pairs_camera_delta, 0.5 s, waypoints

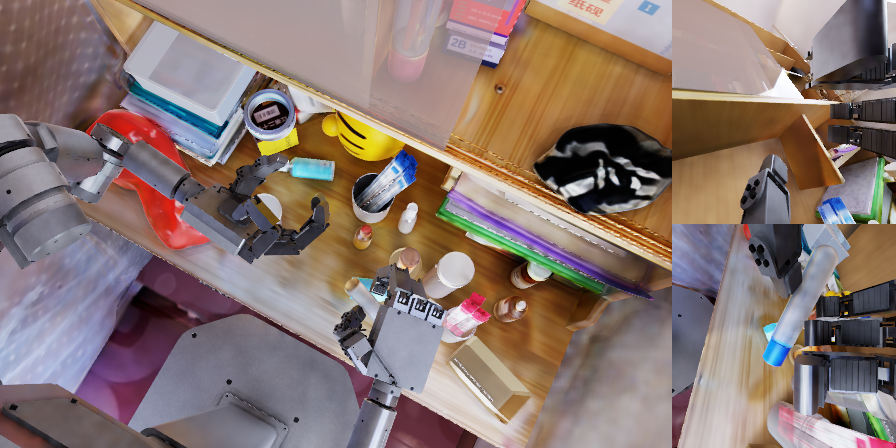R 56 124 933, -40 -25 88, -78 60 -19, 18, tips -59 -73 131, -65 -107 130, -32 -99 105, -6 -90 64. L -64 -63 857, 64 -74 -18, 63 65 -43, 70, tips -58 73 136, -71 150 129, -50 177 130, -11 105 33. Camera 1093, 0 -26 -97

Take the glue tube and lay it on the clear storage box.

R: position x=+3 y=-1 z=-1 rotation rx=-0.3 ry=+0.4 rz=-0.2 grip=-3 thumb thumb_x=+0 thumb_y=+0 thumb_z=+0 index index_x=+0 index_y=+0 index_z=+0 middle middle_x=+0 middle_y=+0 middle_z=+0 ring ring_x=+0 ring_y=+0 ring_z=+0 | L: position x=-35 y=+107 z=+17 rotation rx=+11.5 ry=+11.8 rz=+18.5 grip=+1 thumb thumb_x=+0 thumb_y=+0 thumb_z=+0 index index_x=+0 index_y=+0 index_z=+0 middle middle_x=+0 middle_y=+0 middle_z=+0 ring ring_x=+0 ring_y=+0 ring_z=-1
